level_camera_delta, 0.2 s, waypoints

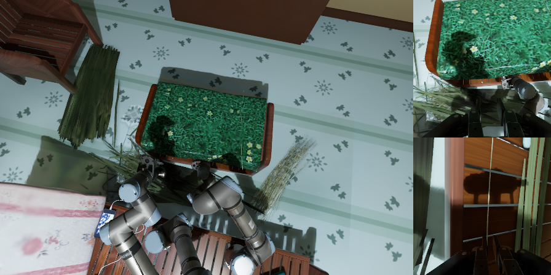R 1 1673 362, 9 87 49, 10 -50 86, 13. L -248 1070 199, 11 88 46, 97 1 -24, 28. Camera 1696, 0 95 31, 100 0 0

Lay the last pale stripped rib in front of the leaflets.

R528453442500500500499 L500500501500500500499
